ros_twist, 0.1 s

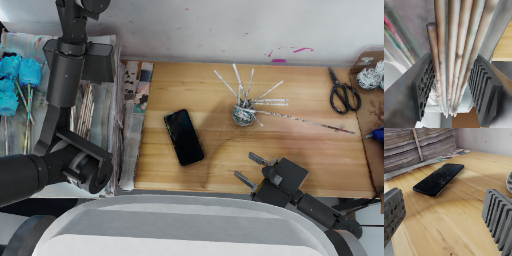R 264 -135 78, 54 81 -23, 80 -58 -16, 60. L 395 266 192, -43 2 -90, -6 -100 0, 28. Camera 62 -3 1022, 30 1 -95, 5 -100 0

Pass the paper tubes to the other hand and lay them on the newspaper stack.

right_twist: {linear: {x: 0.000, y: 0.000, z: 0.000}, angular: {x: 0.00, y: 0.00, z: 0.00}}
right_gripper: {position: 0.060}
left_twist: {linear: {x: 0.005, y: -0.003, z: -0.001}, angular: {x: 0.00, y: 0.00, z: 0.00}}
left_gripper: {position: 0.023}
